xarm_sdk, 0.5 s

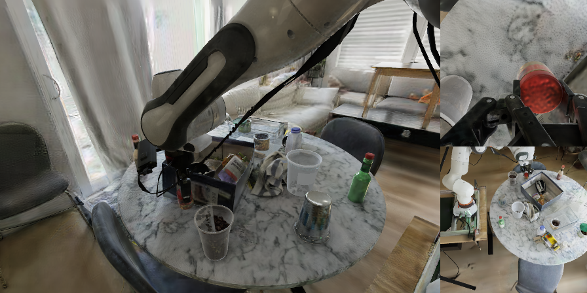R 576 295 103, 0 0 -100, 93 -37 0, 45. Camera 117 507 506, 71 -54 -45, -61 -79 -3
arm.set_servo_cartesian([576.1, 294.7, 102.7, 179.8, 0.2, 68.1])
arm.set_gripper_position(430)

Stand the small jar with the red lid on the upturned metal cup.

arm.set_servo_cartesian([452.6, 173.6, 194.2, 180.7, 1.0, 68.8])
arm.set_gripper_position(41)
